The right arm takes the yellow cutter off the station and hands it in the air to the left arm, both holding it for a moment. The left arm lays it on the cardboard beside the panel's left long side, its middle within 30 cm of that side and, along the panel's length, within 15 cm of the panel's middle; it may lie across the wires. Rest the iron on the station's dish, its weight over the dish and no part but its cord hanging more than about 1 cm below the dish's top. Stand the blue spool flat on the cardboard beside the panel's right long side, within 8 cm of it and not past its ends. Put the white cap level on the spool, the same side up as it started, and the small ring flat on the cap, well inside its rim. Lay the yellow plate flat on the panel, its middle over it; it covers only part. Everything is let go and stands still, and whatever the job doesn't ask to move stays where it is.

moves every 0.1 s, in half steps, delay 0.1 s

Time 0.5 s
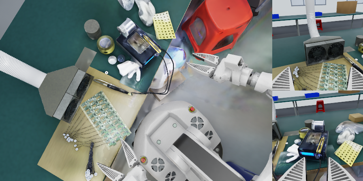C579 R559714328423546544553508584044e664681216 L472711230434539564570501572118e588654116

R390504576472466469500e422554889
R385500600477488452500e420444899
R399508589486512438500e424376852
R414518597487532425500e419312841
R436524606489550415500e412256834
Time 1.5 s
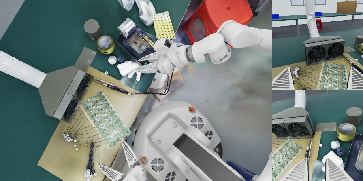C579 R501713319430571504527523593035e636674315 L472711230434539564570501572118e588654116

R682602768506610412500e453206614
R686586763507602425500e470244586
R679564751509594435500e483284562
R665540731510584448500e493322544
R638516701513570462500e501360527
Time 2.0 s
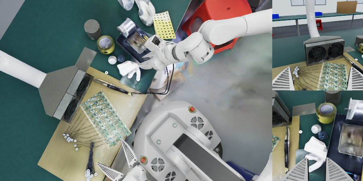C579 R508726330454587515552513585035e629651329 L472711230434539564570501572118e588654116

R600490660513552476500e506400517
R545468602511530492500e504442507
R499466544507508501500
R493488507
hold
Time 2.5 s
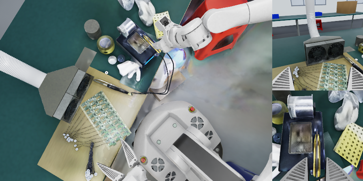C579 R523727353472591530573500568035e629635333 L472711230434539564570501572118e588654116

hold
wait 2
R499514501
R497530503
R497540503
R500542503
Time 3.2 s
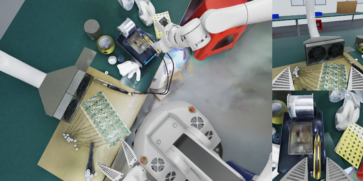C579 R522729353472591530573500569035e628636333 L472711230434539564570501572118e588654116

R499530501e494492503
R500526500e494486503
R489510508
R491508508
R499514504
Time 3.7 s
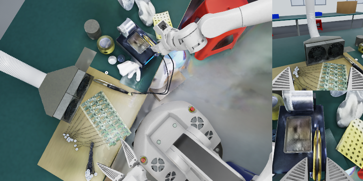C579 R522736353472592529573500569035e626635333 L472711230434539564570501572118e588654116

R500518503
R499516501e494486503
R500514500e493482504
R490500507
R492500506
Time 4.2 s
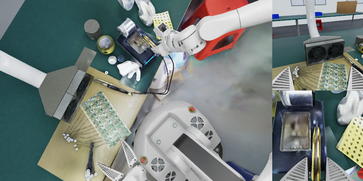C579 R523740353473592529573500569035e626634333 L472711230434539564570501572118e588654116

R497506503
R499508501
R499508501501502501465e496488501
R501506501501502501465e496488501
R492492503501500501484
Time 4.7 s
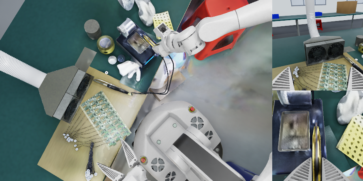C579 R523742353473592529573500568017e625633333 L472711230434539564570501572118e588654116

R496492504501500501484
R496494504501500501484
R497494503
R499496501
R499496501
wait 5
R497478500
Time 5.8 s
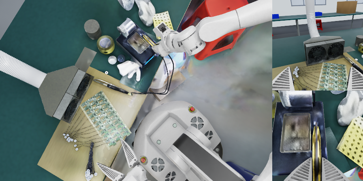C579 R522741353472591530573500568017e625632334 L472711230434539564570501572118e588654116

R497456497500498500490
R483454472500474497490
R470462450501454496490
R461472438503442494490
R458480435504438493490
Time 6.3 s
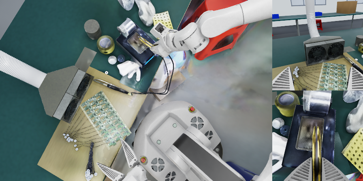C579 R518732347468591525557498582017e624628334 L472711230434539564570501572118e587655116

R458484435504436493490 L500500508493510501460e473504482
R459486433506436494490 L503500517487520501460e453514473
R462486433507438496490 L506496537480536503460
R462488433507438499490 L506496548473548504475
R462488431507438501490 L504492558470556507483
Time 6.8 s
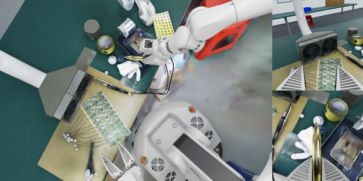C579 R508728333462592512510492599017e615623335 L472712232442545568578508562067e580657112

R465488428507438501490 L506488562469560508500
R462486428508438503490e480506500 L504488569472564511500
R461486429508438506490e483510500 L501488572476566513500
R470500425508440506490 L498490575483566514500
R469496424508440509490 L498490578489568514500
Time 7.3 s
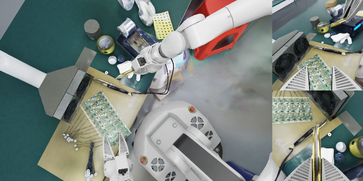C579 R496723317456590497457482588017e610622335 L475712246478561576597523510048e535667109

R468492428508444511490 L500488588496566513500
R468490436508448511490 L497486593501562513500
R476494445507456510490 L493486592506548511500
R479494456506464508490e492512500 L490488589507536510500
R486498469503476506490e492514500 L493496566506520508500e432470554
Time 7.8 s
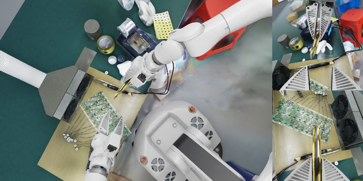C579 R488721301452586483424469557017e607621334 L477713266513564576586530459048e498658121

R492502475500484503490 L489496548504508507500e460482534
R499504487500490500490 L496500521
R503506494 L494492508
R506508497 L496494504
R506508497 L497496503
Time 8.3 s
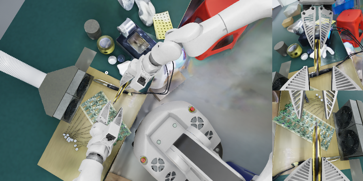C579 R485719297451585479419465546017e606622334 L477714276519563576581534452048e488655129

R506508497
R504506499
R504504499
hold
hold
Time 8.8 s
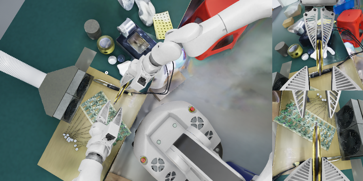C579 R486720297452585479418465546017e606622334 L477713276518562576581534452048e488655130

hold
L506512517
L510524535
L506526542501498501500
L497524545
L497518534
L491508525
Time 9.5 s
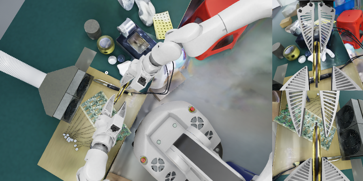C579 R486720297452585479418465546017e606622334 L481720284519562576581533452048e485658135

L491508517
L494510514
L496506507499498501460
L494502503499498501460
L494502500499498501469
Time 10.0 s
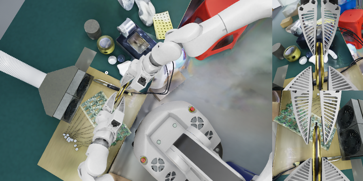C579 R486720297452585478418465546017e606622334 L480722288519562576581534453023e483660138

L497502500500498500485
L497502500501498501485
L499502499500500503485
hold
hold
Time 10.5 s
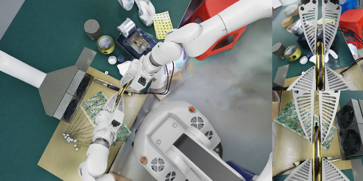C579 R486720297452585479418465546017e606622334 L480722288518562577582534454015e484660138

hold
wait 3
R499500501500502500530
R499500501500502500530
R499500501500500500525
hold
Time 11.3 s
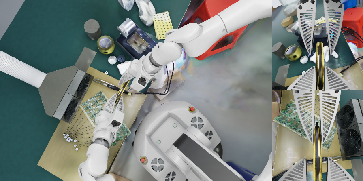C579 R486720297452585478418466546043e606622334 L480722287517562576581535453015e483660138

hold
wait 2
R507486504
R514472506
R518460510 L486508486499488496490
R523456511 L470518473497476492490
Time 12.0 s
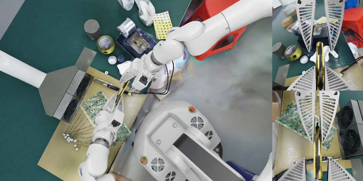C579 R488717297452585478418466546044e608621335 L479722287516562577582535454015e485661137

R520464511 L452538449496460484490
R516472513 L439552431496448482490
R510486510 L432566415494440477490
R506494506 L434570411496436476490
L428566411499434476490
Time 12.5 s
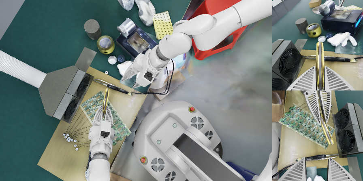C579 R491711299452585478418465546044e613618335 L461730273491563577597524492015e496667128

L428562414503434477490
L428556419507438479490
L434552425509442480490
L442546436509450483490
L451540448507458487490
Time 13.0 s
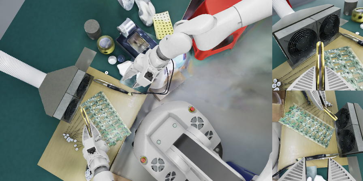C579 R491711299452585478418465546044e613618335 L442743254463564567590507543015e517682125

L469536466504472490490
L482532482503484494490
L490514493503494497490
L494502500
L496496499
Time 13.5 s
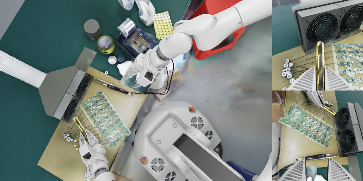C579 R491711299452585478418465546044e613618335 L436750247455565562581500558015e524688128

L497496500
L497496500
L497496500
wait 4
L500516500
L499528501
L501530499
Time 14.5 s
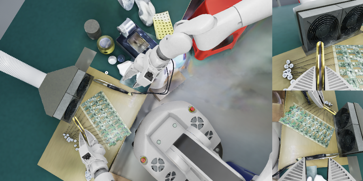C579 R492711299452585478418465546044e613618335 L436751247455564562581500559015e525688128

L500524497
L501524499
L501522499
L500518500
L499516499
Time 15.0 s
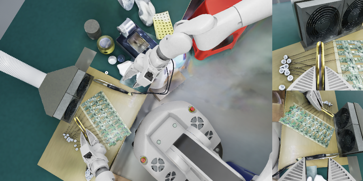C579 R492711299452585478418465546044e613618335 L436756247455564562581500559015e525688129

L500514500
L500514500
L500510500
L499506499
L500506500
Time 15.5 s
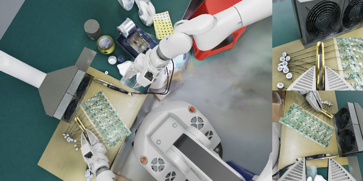C579 R492711299452585478418465546044e613618335 L436759247455564562581500559015e525688129

L500506500
L500508500
L500506500499500501525
L500502500499498501525
L500500500500498500522
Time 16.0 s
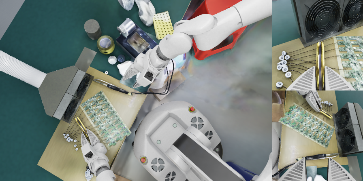C579 R492711299452585478418465546044e613618335 L436760247455564562581500559026e525689129

L500500500500500500505
hold
hold
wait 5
R494508500497510497500 L507478490
R492514500496520496500 L516454479
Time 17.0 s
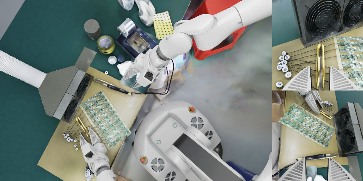C579 R492711299452585479419466547044e612618334 L435759247454564562581501559038e527688128

R486526500493534493500 L541428453506498503492
R484536499489544489500 L562416432508496506492
R483546497487552487500 L577418424510494504494
R479550501487556487500 L578420422511496503500
R483554500489556489500e441568489 L568432432511496503500
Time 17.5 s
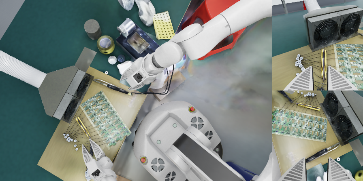C579 R488718299453587488440478577044e603622334 L444739233449558563578502562030e543679117

R482554501487558490500e446576486 L558444442508496503500
R490564496486558491500 L542460460506496500500
R483558497487558493500 L531470472506498500500
R475550494487560496500 L518482487
R470544499489560500500 L508492497
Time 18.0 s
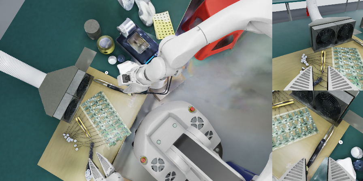C579 R484730300457590502486491599044e592636331 L454728221446554564577501564030e562666109

R472542497489556503500e477554480 L503496503
R475540497490552504500 L501494504
R476544499492542503500 L501494504
R476546499493534501500 L501496504
R479540501496518501500e476502487 L503496503
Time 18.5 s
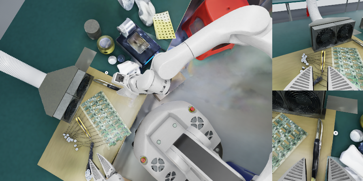C579 R479741301460591513528498596044e586647326 L454728221446553565577501564030e563665109

R482534501499506501500e479486493 L501498501
R482508507
R483494506
R493496504
R494498503
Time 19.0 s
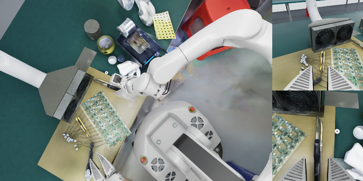C579 R476746301460591514533500594044e583647325 L455727221446553565577500564030e563664109

R494498503
R494498503
R497500503
R497500503
hold
hold
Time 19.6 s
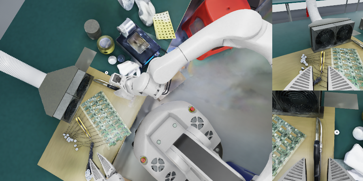C579 R476746301460591514533500594044e582647325 L455727221446553565577500564030e563664109

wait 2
R497514503
R492528506
R490538504
R489538503e484502490
R494526500e486490494
R489512503
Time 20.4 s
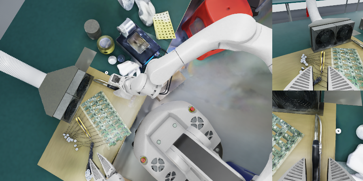C579 R474753302460591514533500594044e581649323 L455727221446553565577500564030e563664109

R487512504
R494516503
R497516500
R496514499
R497512500e489490497
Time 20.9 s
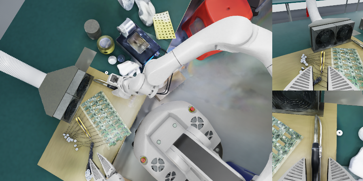C579 R472756303460590515533500594044e579649322 L455727221446553565577500564030e563664109

R497512500e489488497
R490502501
R493502501
R499506499
R499506499
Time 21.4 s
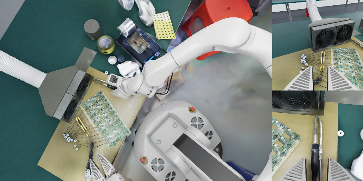C579 R471758304460590515533499594044e577648321 L455727221446553565577500564030e563664109

R500506497499500499460
R501504499499500499460
R503504497499500499474
R506504497499500499479
R507504496499500499479
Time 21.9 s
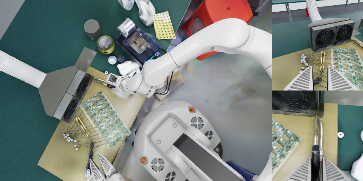C579 R470758304460590515534500594022e577648321 L455727221446553565577500564030e563664109

R504502496499500499479
R504502496
R504502496
R503502497
R503502497
R504502496
R504502496
R503502497
R503502497
R503502497
R503502497
R503502497
R503502497
R503502497
R504480499
R506458500
R514422525
R521396550503498503490
R534382571
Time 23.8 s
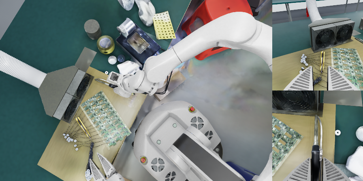C579 R474750305461591513533501594022e580643324 L455727221446553565577500564030e563664109

R541378581503496503490
R549392598
R556406605501496504490
R568442616501496504490
R576472625503496503490
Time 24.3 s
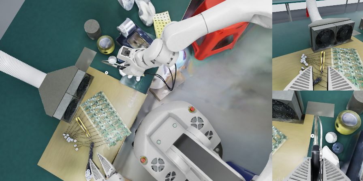C579 R487728324460591511528501596022e598629333 L455727221446553565577500564030e563664109

R576490616503496500490e585514509
R569490606e574520503
R562500588500498500490
R551504574
R527504552
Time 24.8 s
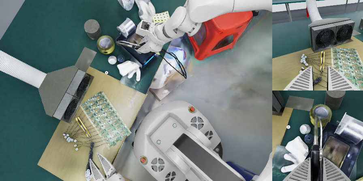C579 R504726347460591509524501597022e615630335 L455727221446553565577500564030e563664109

R514510534
R506508517
R500504511
R496498510
R496496510
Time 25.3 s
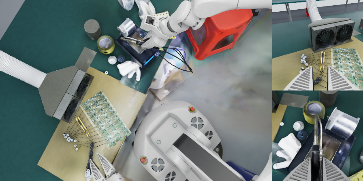C579 R507728352460591509524501597022e618630335 L455727221446553565577500564030e563664109

R494496508
R494496508
R496498507
R499498504
hold
hold
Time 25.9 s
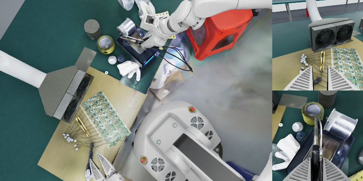C579 R507728353459591510524500597022e618631335 L455727221446553565577500564030e563664109

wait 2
R476502507
R459506513
R463506508
R473514501
R477520503
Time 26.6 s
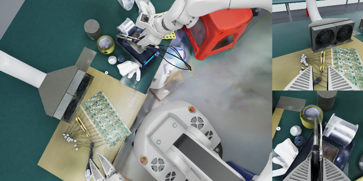C579 R502729355459591511525500597022e613631335 L455727221446553565577500564030e563664109

R480522503
R484518501
R490512499
R494512497
R497512497
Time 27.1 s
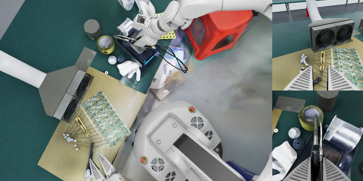C579 R499733356459591511524500597022e609633334 L455727221446553565577500564030e563664109

R497512497
R499512499
R500510497
R500510497e504514499
R500508497e504512499
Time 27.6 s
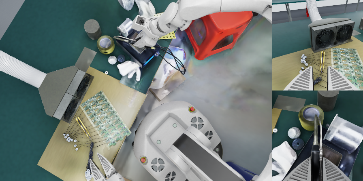C579 R498735356459591511524500597022e609634334 L455727221446553565577500564030e563664109

R504510499
R507508501
R504506501500498500521
R504504501500498500521
R504504499500500500520
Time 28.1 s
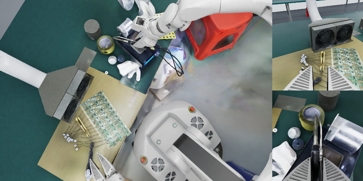C579 R498736356458590510524500597030e609635334 L455727221446553565577500564030e563664109

R503502497
R501502496
hold
hold
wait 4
R499476499500502500500
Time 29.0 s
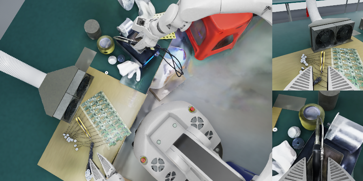C579 R498736355458590510524500597041e609636334 L455727221446553565577500564030e563664109

R496450499500506500500
R476452484503528500507
R459470470506550500507
R445492450506560503500
R442502445506566506500
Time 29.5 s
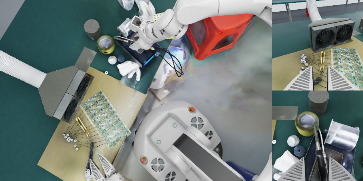C579 R494729353463590522548498588047e605635334 L455727221446553565577500564030e563664109

R444530443507562510500
R446554443508556511500
R455566457507544510500
R443548480510534513500
R463544491506518508500
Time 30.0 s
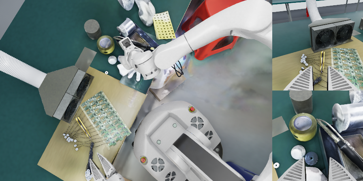C579 R485739342473587542582498557047e586638329 L455727221446553565577500564030e563664109

R486544497e468504482
R493524504e483492491
R486496506
R487490504
R492492503
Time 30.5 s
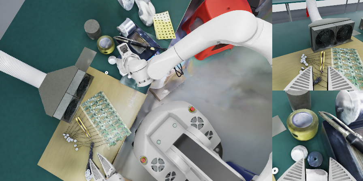C579 R481748341474585546586499551047e579640324 L455727221446553565577500564030e563664109

R492492503
R494496503
R496498501
R496498501
hold
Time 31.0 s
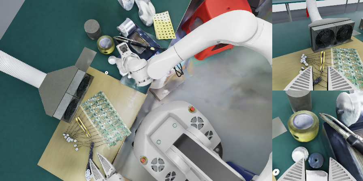C579 R481747342473585546586500550047e578640324 L455727221446553565577500564030e563664109

hold
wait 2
R497510503
R494520506
R497532506
R500538503e480494489
